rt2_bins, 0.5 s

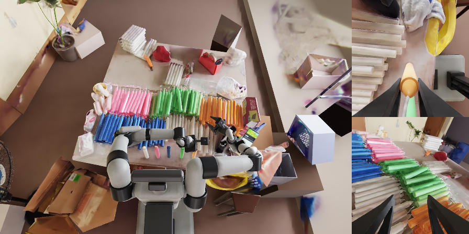R 444 -285 231, 67 72 -19, 74 -63 25, 46. L 277 -192 176, -2 -43 -90, -100 2 1, 22. Camera -158 -49 1376, 48 -2 -88, 0 -100 2

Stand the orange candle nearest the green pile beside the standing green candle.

0 129 127 129 128 128 128 123 128 128 126 128 128 128 222
